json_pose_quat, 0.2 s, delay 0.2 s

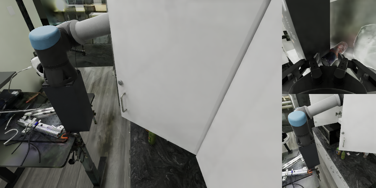R 685 160 570, 79 58 -21, 59 -81 0, 60. Camera 356 -639 1037, 5 77 -64, 100 -7 0
{"arm": {"position": [0.685, 0.160, 0.570], "rotation": [0.197, -0.739, -0.242, -0.597], "gripper": 0.060}}

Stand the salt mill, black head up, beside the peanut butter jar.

{"arm": {"position": [0.693, 0.148, 0.564], "rotation": [0.174, -0.747, -0.213, -0.606]}}
